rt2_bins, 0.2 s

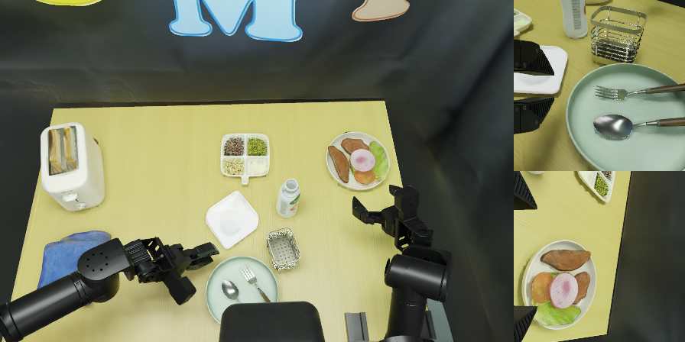R 484 -329 144, 78 24 -57, 29 -96 -1, 108. L 330 127 93, 32 -58 -75, -47 59 -66, 28. Camera 47 22 1205, 43 -3 -90, -4 -100 1

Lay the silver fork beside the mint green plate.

0 128 128 128 128 128 128 0 113 111 128 142 144 124 182
